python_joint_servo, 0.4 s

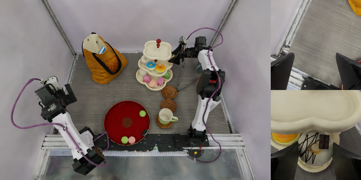R joints -7 127 113 -44 -74 -56, 508 -211 204, 26 94 -23, 96 -28 -1, 59. L joints 39 44 60 -57 10 9, 178 418 248, 69 33 -65, 43 -90 -1, 86. Camera -185 -6 963, 50 4 -86, 1 -100 -4
right.servo_j([-0.129, 2.210, 1.975, -0.769, -1.289, -0.973])
right.gripper.move(0.059)
left.servo_j([0.673, 0.762, 1.042, -0.988, 0.174, 0.157])
left.gripper.move(0.086)

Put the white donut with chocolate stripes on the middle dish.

right.servo_j([-0.089, 2.189, 1.834, -0.510, -1.234, -0.858])
right.gripper.move(0.053)
